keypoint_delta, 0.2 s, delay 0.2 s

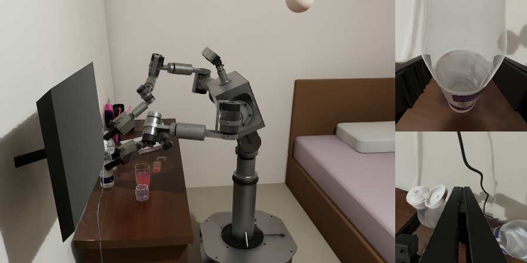R -457 623 1604, -74 57 -35, -43 1 90, 0. L -440 729 1543, -87 42 -26, -29 0 96, 72. Base. Camera 848, 0 34 94, 100 0 0

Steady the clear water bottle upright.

R498502500 L497502499499500500499500500
